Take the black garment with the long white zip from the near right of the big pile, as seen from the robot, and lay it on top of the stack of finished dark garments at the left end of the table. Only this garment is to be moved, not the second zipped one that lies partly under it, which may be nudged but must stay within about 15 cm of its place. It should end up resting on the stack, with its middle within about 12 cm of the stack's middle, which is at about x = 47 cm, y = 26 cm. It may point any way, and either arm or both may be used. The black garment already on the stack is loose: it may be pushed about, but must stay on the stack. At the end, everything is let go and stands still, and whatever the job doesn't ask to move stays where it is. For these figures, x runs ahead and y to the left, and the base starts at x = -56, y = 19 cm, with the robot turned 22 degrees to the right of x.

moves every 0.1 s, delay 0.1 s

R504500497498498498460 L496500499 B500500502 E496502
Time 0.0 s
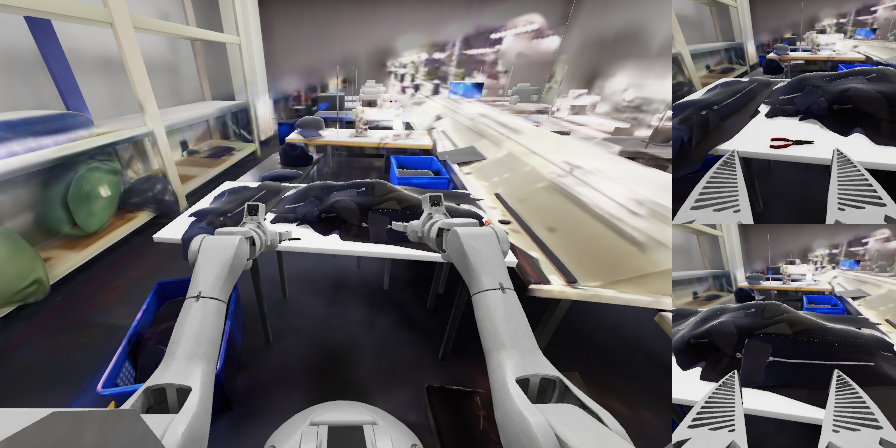C530 R564609444501542591600497500119e554591287 L445617441497547588600501502119e439591284 E500530

R508500494497495496460 L492499497500499500500
R517499488493491491460 L484499494500497500500
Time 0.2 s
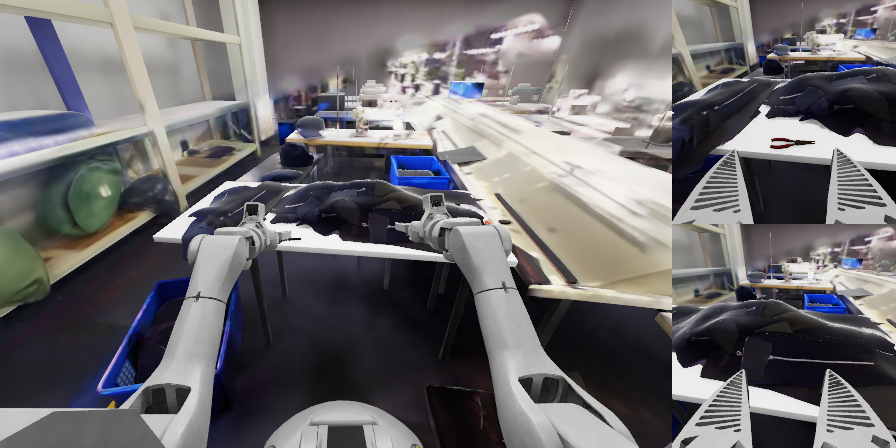C530 R565609443500544590600496503088e556591287 L444616441497547588600502502119e439591284 E500530

R525500482490487487465 L478500491500495500500
R535497478488484484473 L468500487499494500500
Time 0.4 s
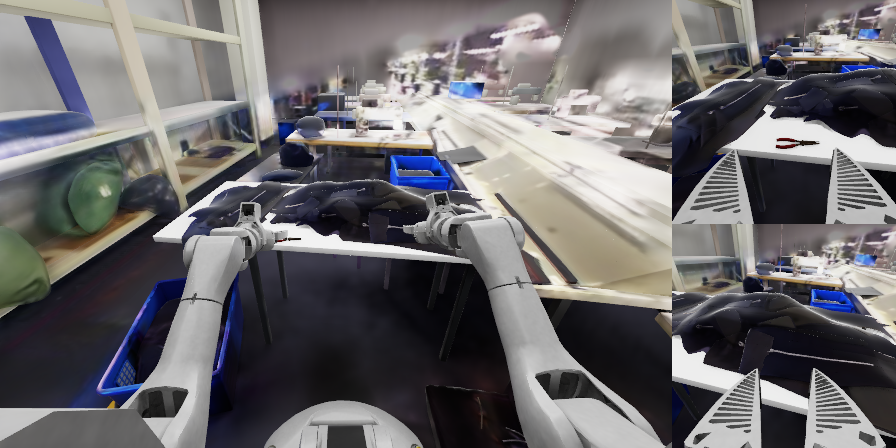C530 R567610440495549587599490511057e564590288 L441616439495546588600502505119e438592283 E500530

R540497476487483483493 L463500484499493500500
R545495476487484482500 L458498483500492500500
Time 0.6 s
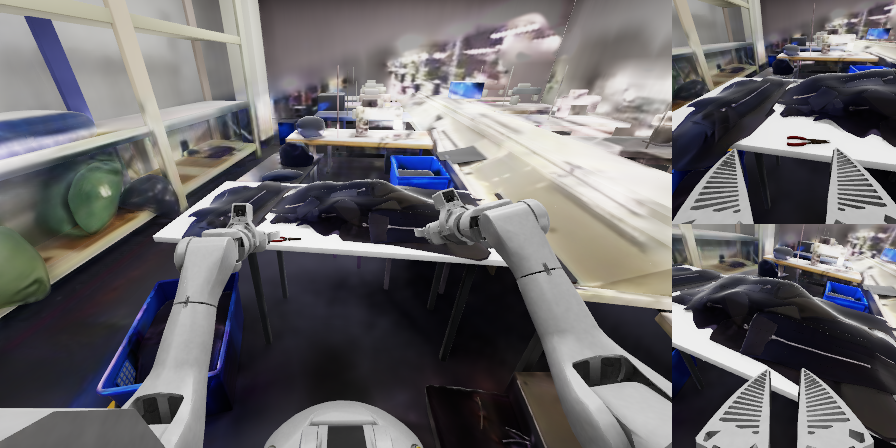C530 R573610434488560579593479529038e581586291 L432615436490547588599501511119e438593280 E500530

R546495476487484481500 L456499481500491500500
R547494476488484481500 L456499481499491500500
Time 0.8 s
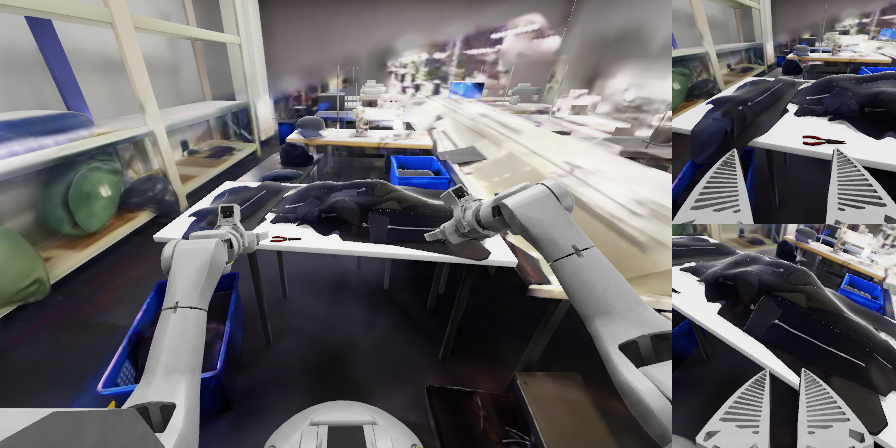C530 R579611428487569571585471544038e595579293 L423614432484546587599501517119e437594278 E500530

R548491478488483482500 L456499481499492500500
R546490479488483482500 L456498482500492500500
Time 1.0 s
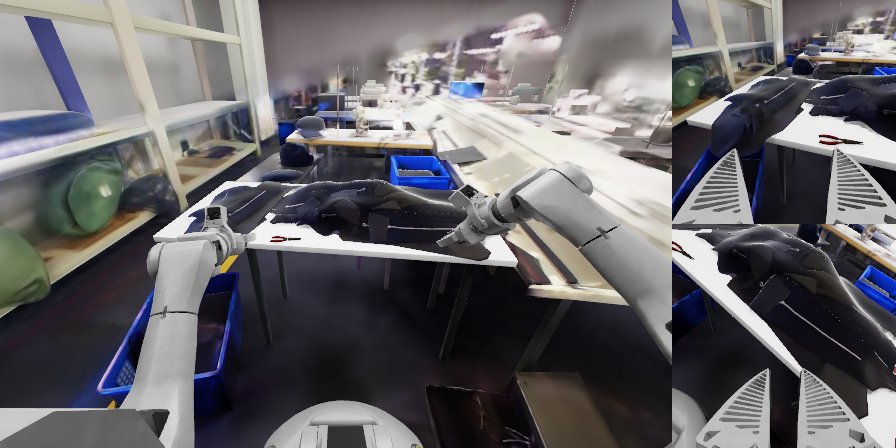C530 R585612424487575564578467554038e604572294 L416614429480547586598501522119e437594277 E500530

R547487481489483482500 L456498482500491500500
R545485482489483482500 L460499483499492500500
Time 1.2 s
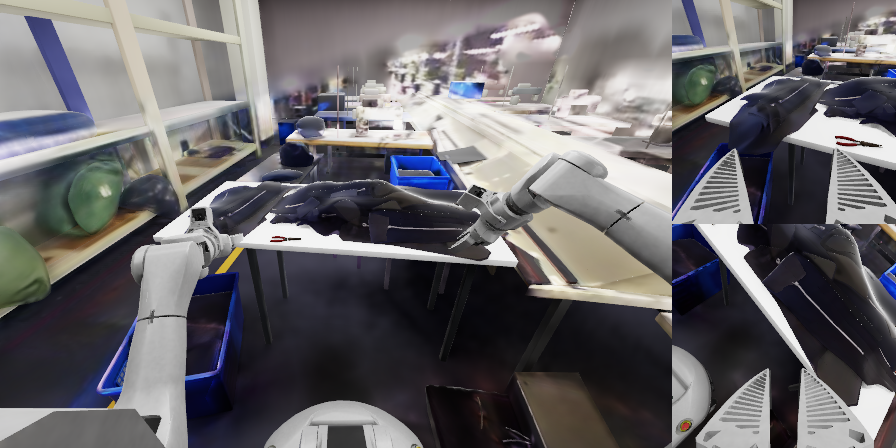C530 R592613418488583554565465568038e613563294 L407613425475546585596501527119e436595275 E500530

R544485482489483483500 L463499484499493500500
R539484484491484484500 L467499487500494500500
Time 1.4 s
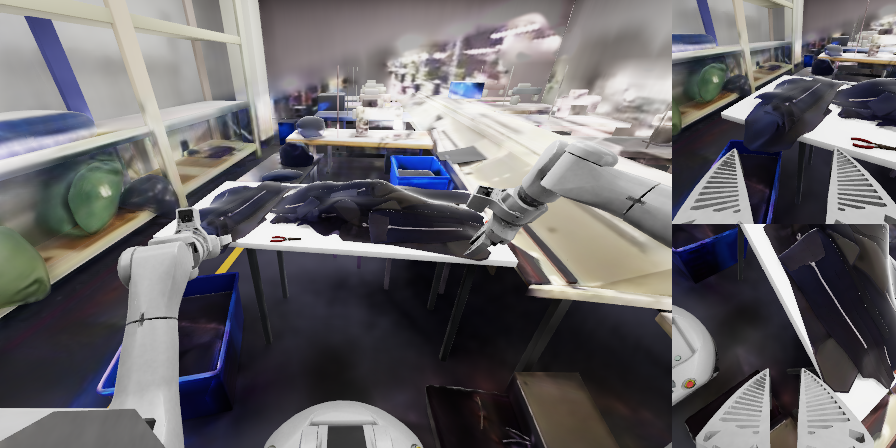C530 R600613413492589545551465579038e618555295 L399613422471547583595501533119e435595274 E500530

R535487484491485485500 L471499488500495500500
R527491486492487488500e509474503 L478499491500496501500
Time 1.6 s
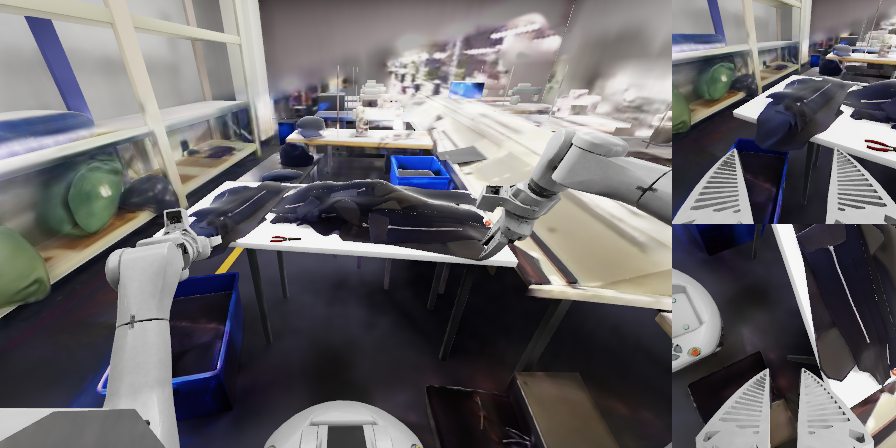C530 R607611408498593537537466586038e620550295 L393612419467547582593501536119e435595273 E500530

R522492490493489490500e508476503 L482499492500496501500
R517486498497493494500 L486499494
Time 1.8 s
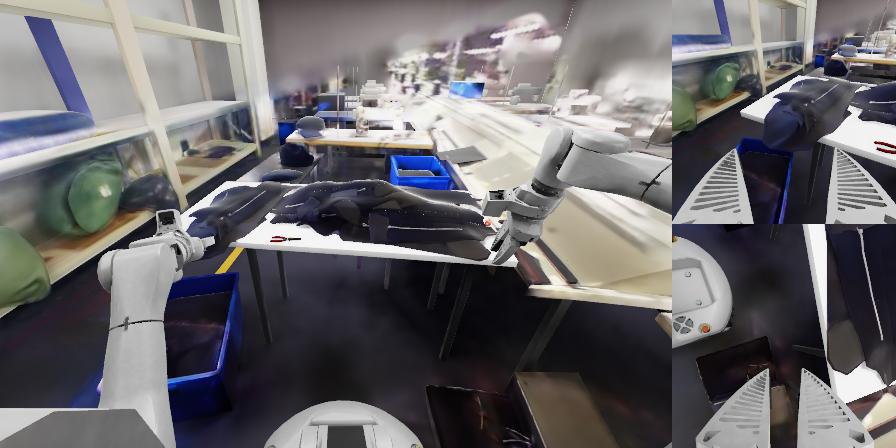C530 R612612404503595530526470592038e621546296 L389612418465547581592501539119e434595272 E500530

R511489500499496496500 L490499496
R506497499499498497500 L495500498
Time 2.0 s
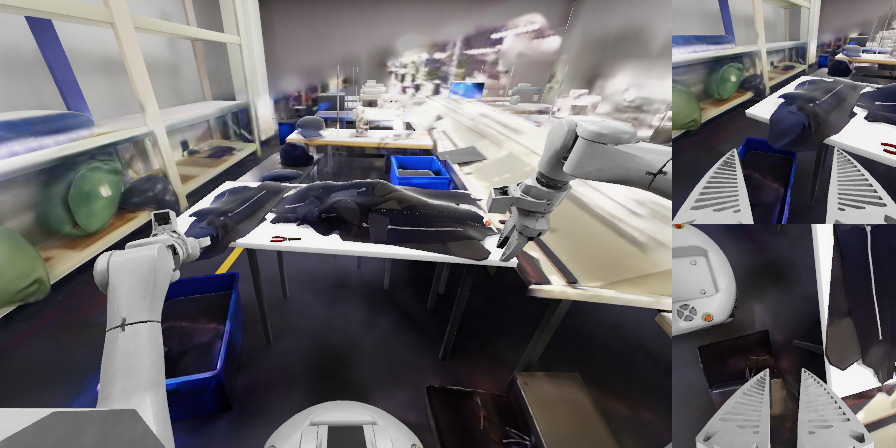C530 R615609404505596529521471593038e622543297 L386612417464546581591502540119e434596272 E500530

R502499500 L498500499
R501498501
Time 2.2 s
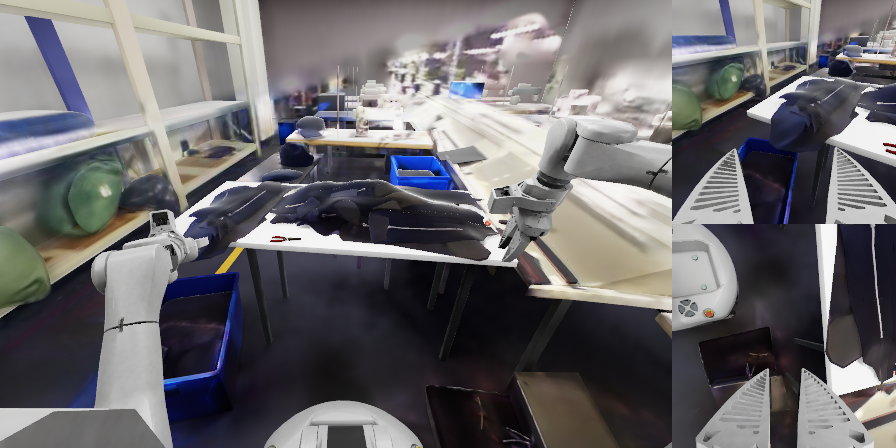C530 R615609403506596528520471594038e622543297 L386612417464546581591502540119e434596272 E500530

hold
B505500502
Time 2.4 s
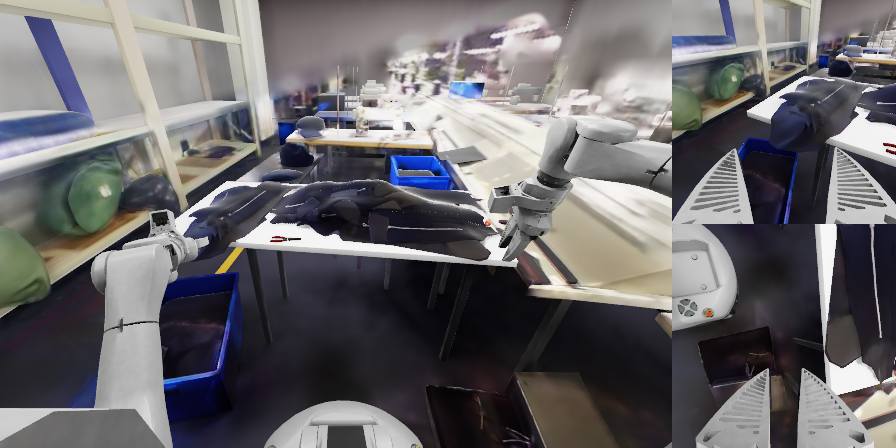C530 R615609403506596528520471594038e622543297 L386612417464546581591502540119e434595272 E500530

B510500504
B515501505
B519501506
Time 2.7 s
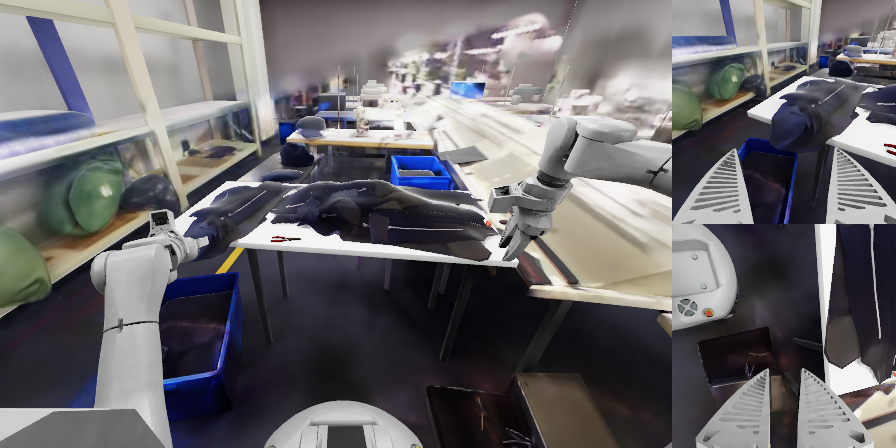C530 R616609404506596528520471594038e622543297 L386612417464546581591502540119e434596272 E500530

B521501506
B522501506
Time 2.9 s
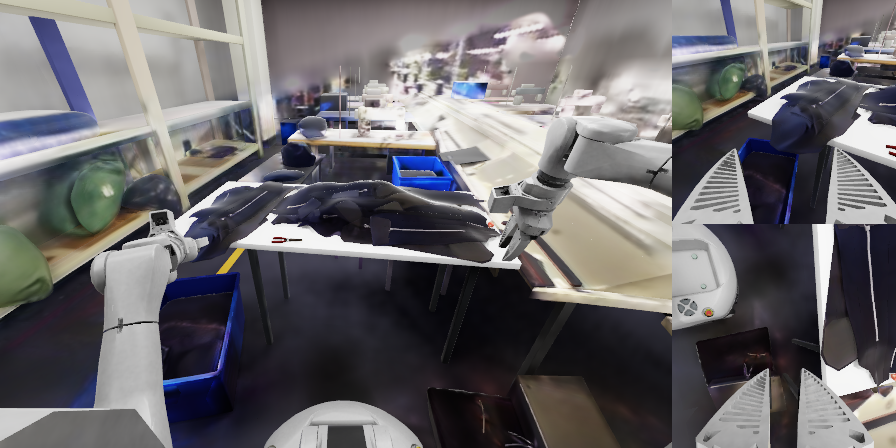C530 R616609404506596528520471594038e622543297 L386612416464546581591502540119e434596272 E500530

B522501506
B522501506
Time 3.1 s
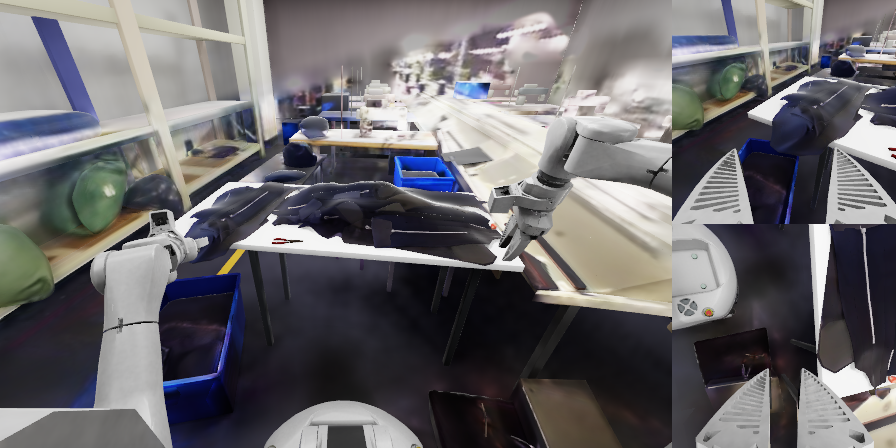C530 R616609404506596528520471594038e622543297 L386612416464546581591502540119e434596272 E500530

B521501506
B521501506
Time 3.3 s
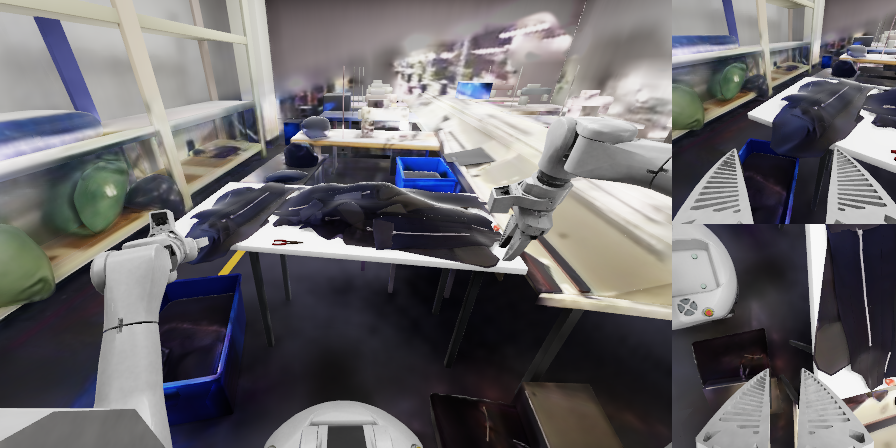C530 R616609404506596528520471594038e622543297 L386612416464546581591502540119e434596272 E500530

B521501505
B521501505
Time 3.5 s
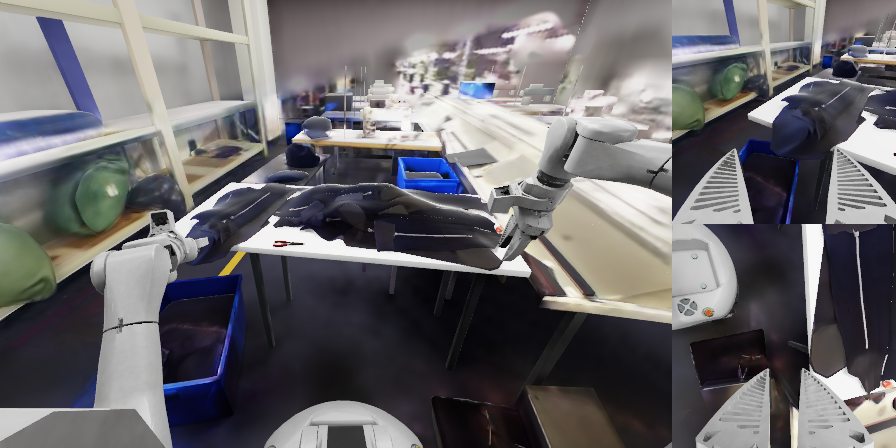C530 R616609404506596528520471594038e622543297 L386612416464546581591502540119e434596272 E500530

B522502506
B522502506
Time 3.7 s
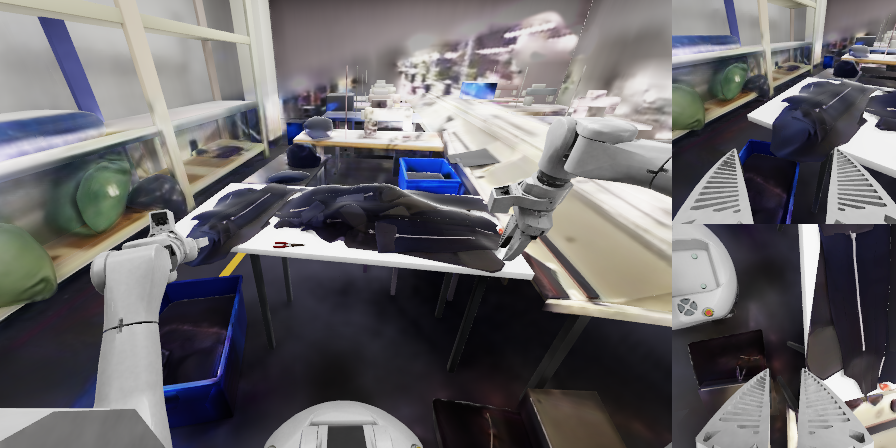C530 R616609404506596528520471594038e622543297 L386612416464546581591502540119e434596272 E500530

B522502506
B522502506
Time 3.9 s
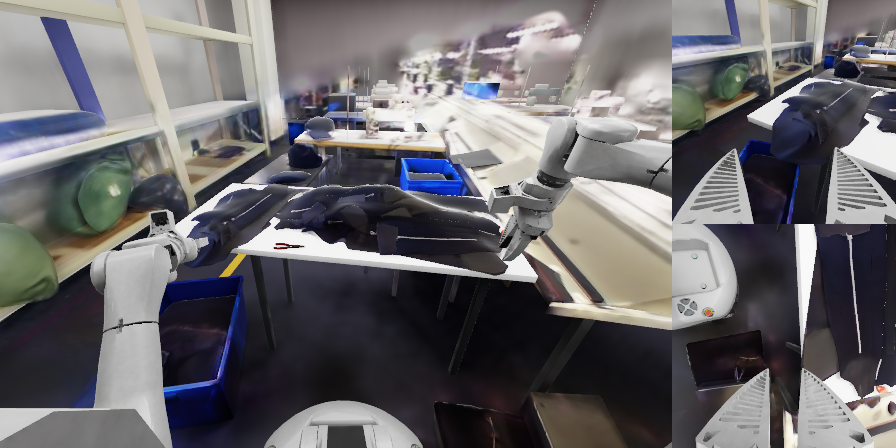C530 R616609404506596528520471594038e622543297 L386612416464546581591502540119e434596272 E500530

B522502506
B521502506
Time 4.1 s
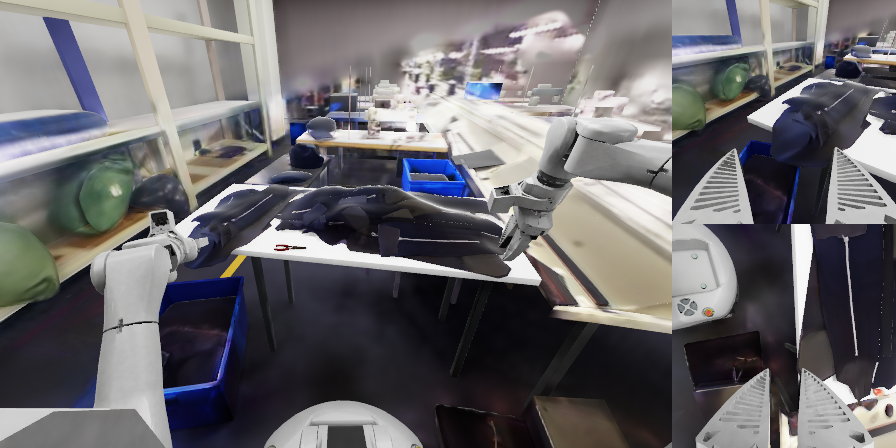C530 R616609404506596528520471594038e622543297 L386612416464546581591502540119e434596272 E500530

B521502506
B521502506
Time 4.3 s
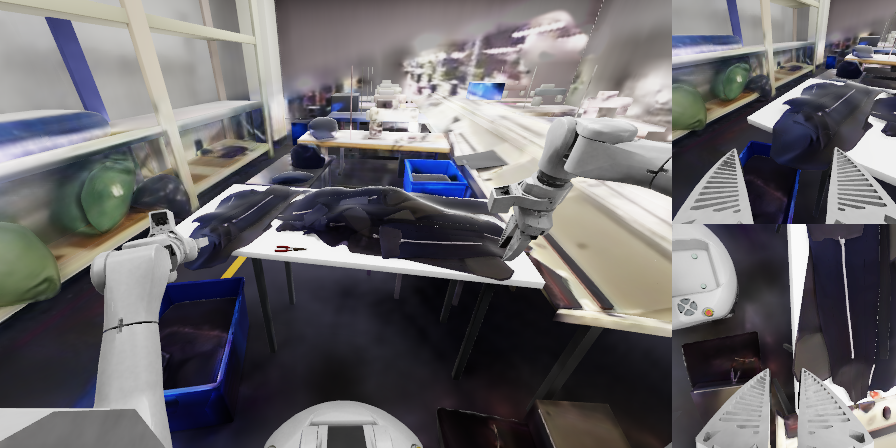C530 R616609404506596528520471594038e622543297 L386612416464546581591502540119e434596272 E500530

B521502506
B522502505
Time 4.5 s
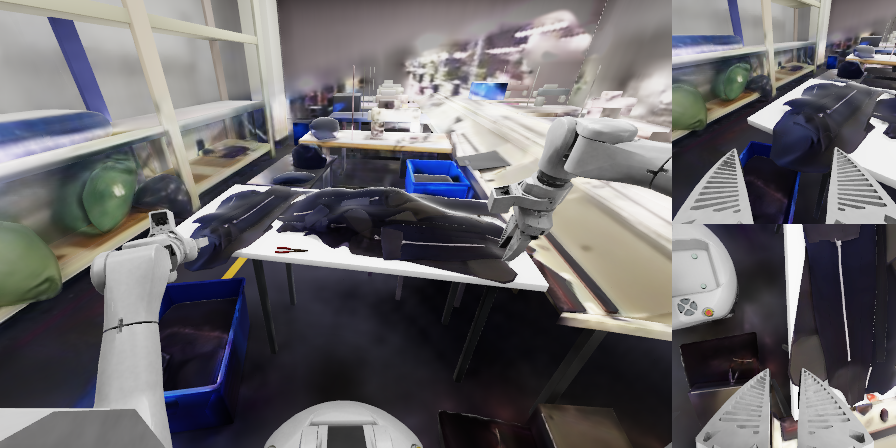C530 R616609404506596528520471594038e622543297 L386612416464546581591502540119e434596272 E500530

B522502505
B522503506
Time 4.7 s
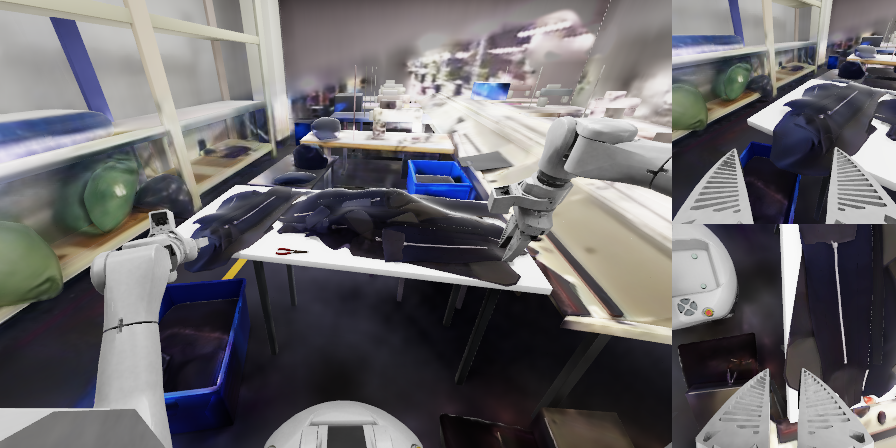C530 R616609404506596528520471594038e622543297 L386612416464546581591502540119e434596272 E500530

B522503506
B522503506
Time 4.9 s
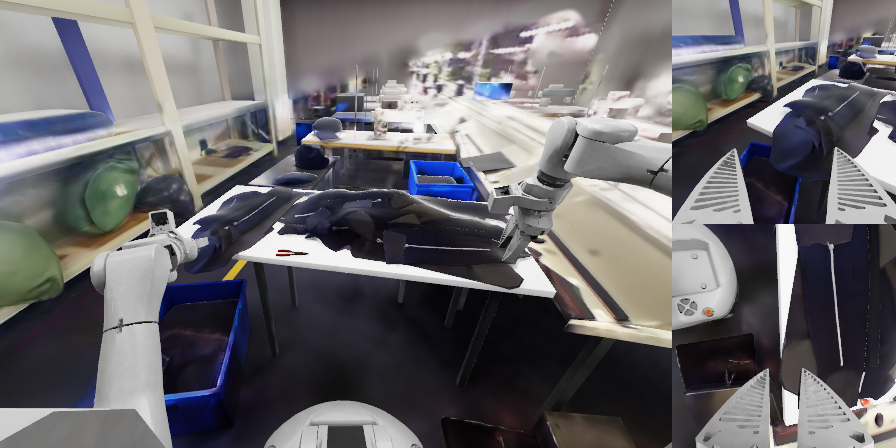C530 R616609404506596528520471594038e622543297 L386612416464546581591502540119e434596272 E500530

B522502506
B522502506
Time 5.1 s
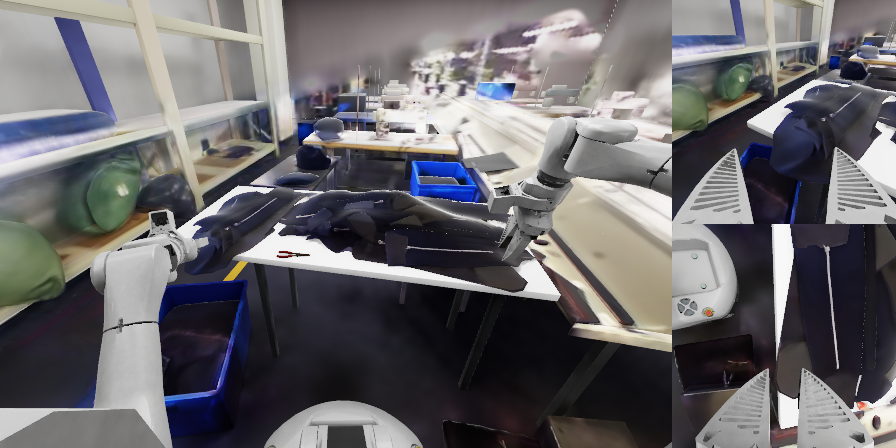C530 R616609404506596528520471594038e622543297 L386612416464546581591502540119e434596272 E500530

B522502506
B521502506
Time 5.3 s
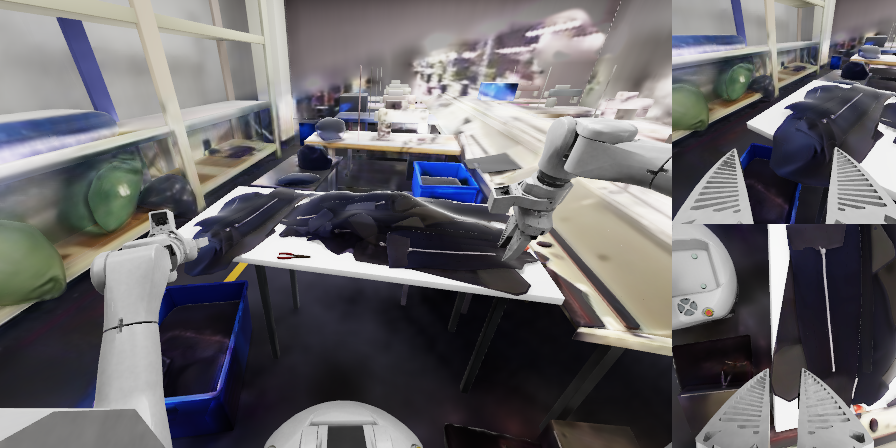C530 R616609404506596528520471594038e622543297 L386612416464546581591502540119e434596272 E500530

B521502506
B521502505
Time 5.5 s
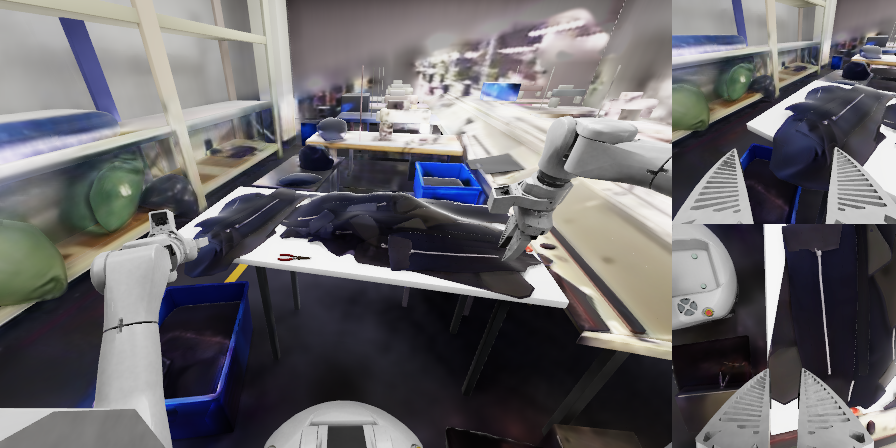C530 R616609404506596528520471594038e622543297 L386612416464546581591502540119e434596272 E500530

B521502505
B522502506
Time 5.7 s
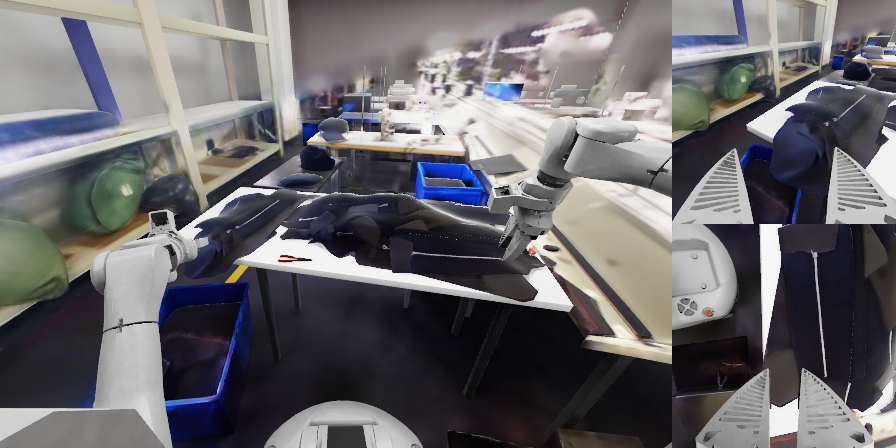C530 R616609404506596528520471594038e622543297 L386612416464546581591502540119e434596272 E500530

B522502506
B522502506
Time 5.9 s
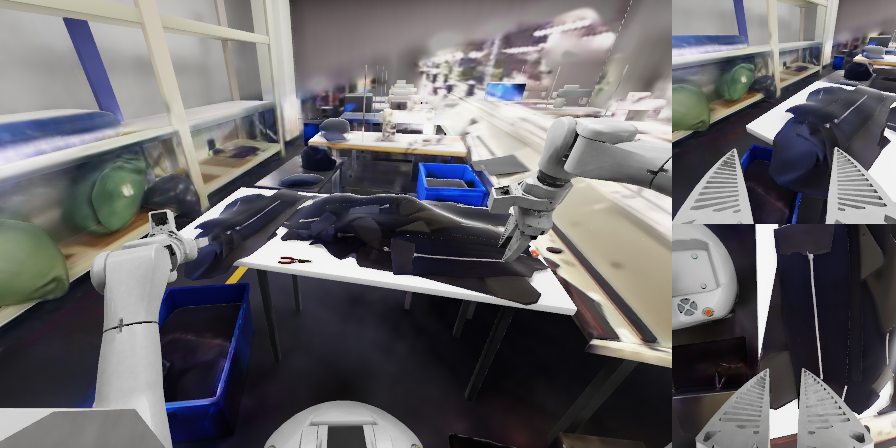C530 R616609404506596528520471594038e622543297 L386612416464546581591502540119e434596272 E500530

B522503506
B522503506
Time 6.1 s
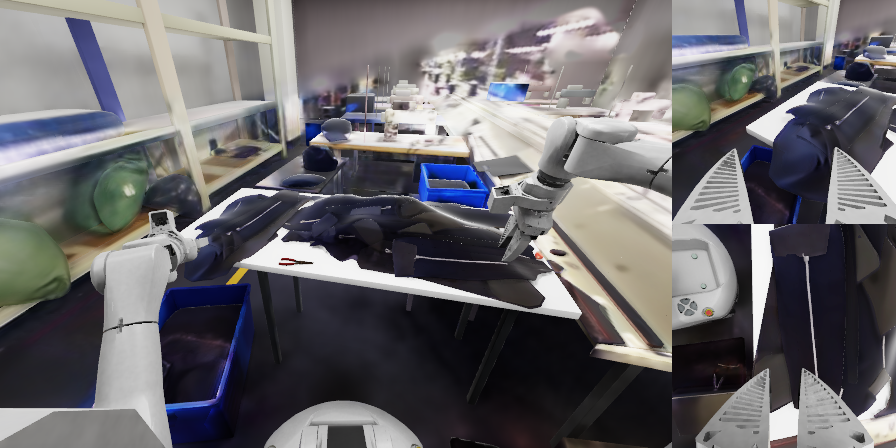C530 R616609404506596528520471594038e622543297 L386612416464546581591502540119e434596272 E500530

B522503506
B522502506
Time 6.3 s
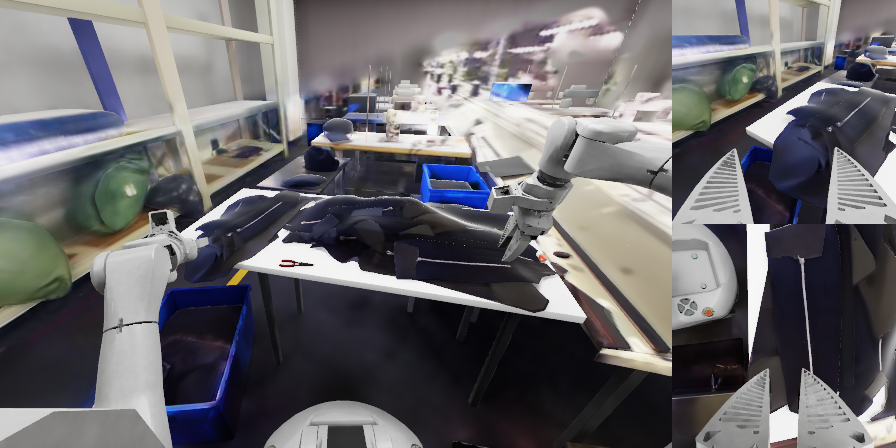C530 R616609404506596528520471594038e622543297 L386612416464546581591502540119e434596272 E500530

B522502506
B522502505
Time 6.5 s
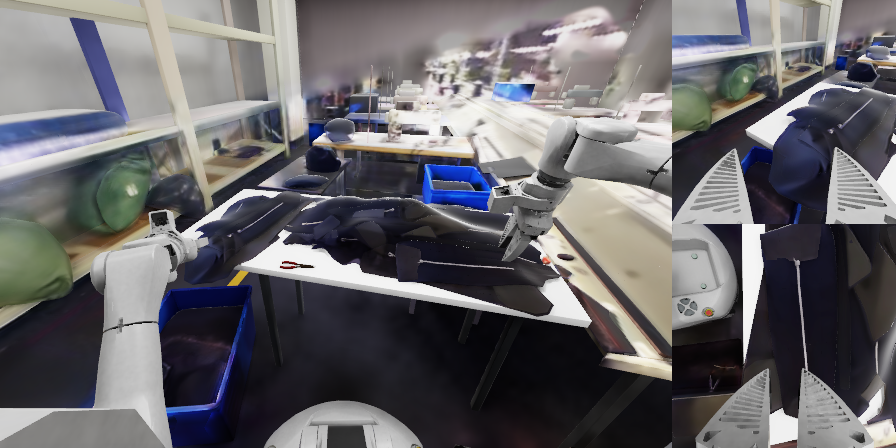C530 R616609404506596528520471594038e622543297 L386612416464546581591502540119e434596272 E500530

B521502505
B521502506
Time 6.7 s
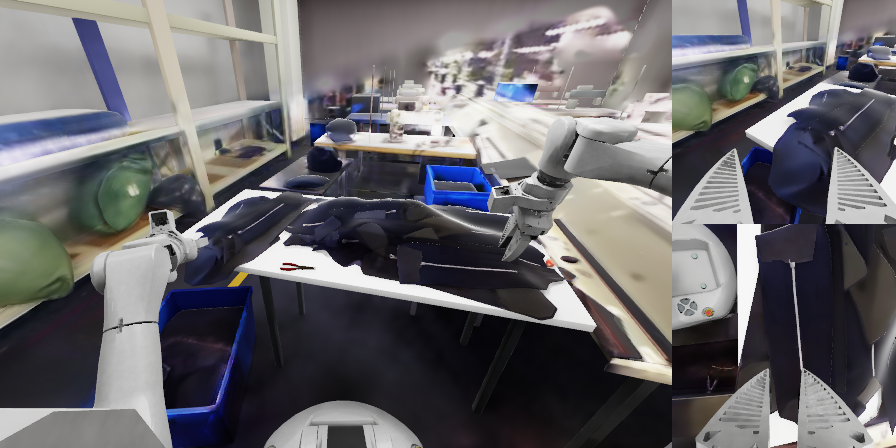C530 R616609404506596528520471594038e622543297 L386612416464546581591502540119e434596272 E500530

B521502506
B522502506
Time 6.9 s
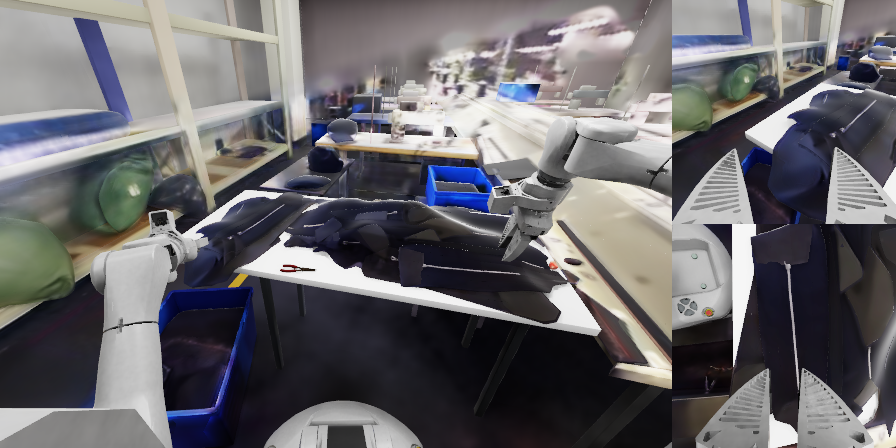C530 R616609404506596528520471594038e622543297 L386612416464546581591502540119e434596272 E500530

B522502506
B522502506
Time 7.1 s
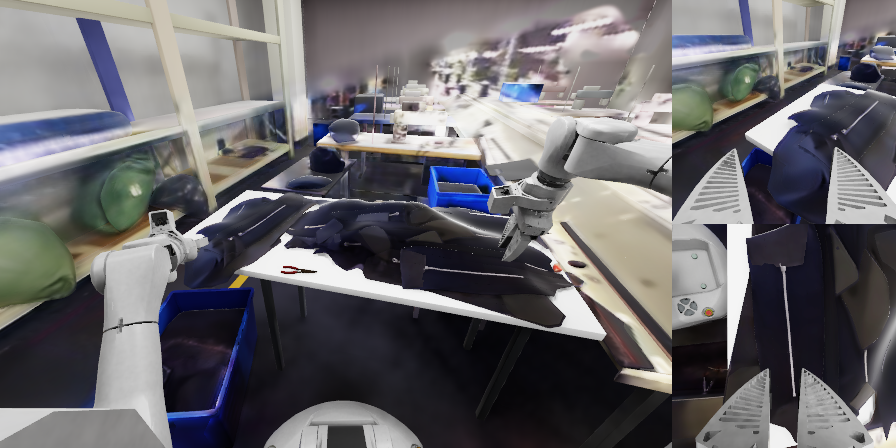C530 R616609403506596528520471594038e622543297 L386612416464546581591502540119e434596272 E500530

B522502506
B522502506
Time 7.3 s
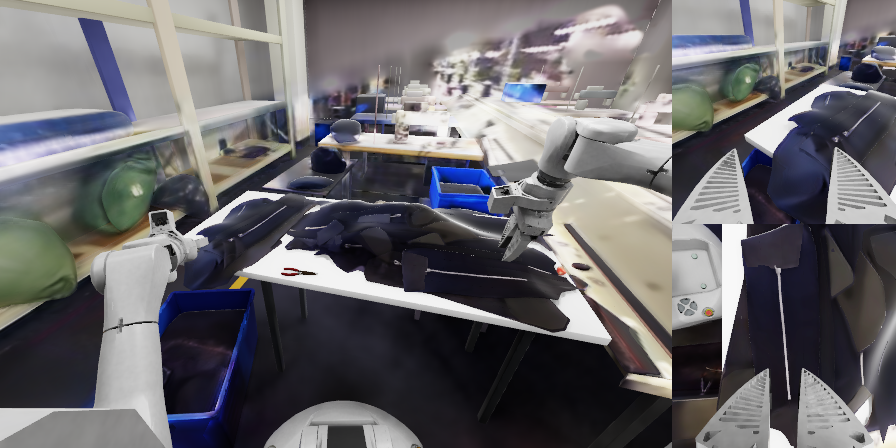C530 R616609404506596528520471594038e622543297 L386612416464546581591502540119e434596272 E500530

B522502506
B522502506
